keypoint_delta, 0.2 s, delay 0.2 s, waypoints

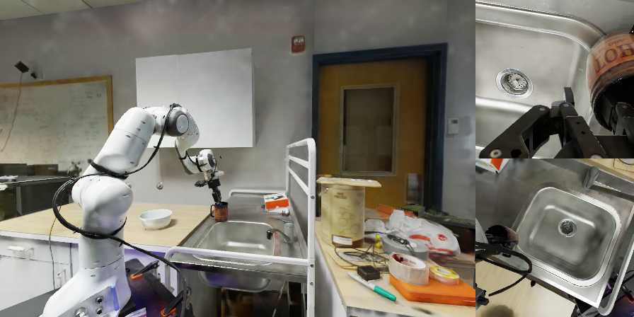R -111 329 1130, 26 96 -13, 8 12 99, 33. Camera 428, 0 4 100, 100 1 0

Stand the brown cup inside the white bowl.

R502510505501501512500497501
